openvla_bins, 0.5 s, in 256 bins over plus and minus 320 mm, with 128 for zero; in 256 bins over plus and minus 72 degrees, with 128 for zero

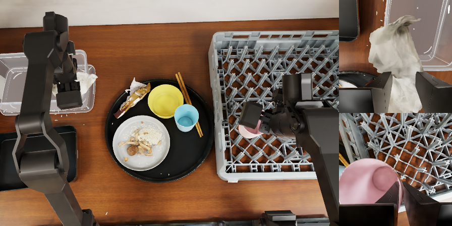R 262 33 750, -2 6 100, 94 33 0, 3. L -286 -87 825, -13 24 96, -19 -96 21, 23. Camera 905, 0 -37 -93

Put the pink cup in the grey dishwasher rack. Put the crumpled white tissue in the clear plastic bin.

171 124 133 129 128 128 0 75 117 133 125 124 171 0
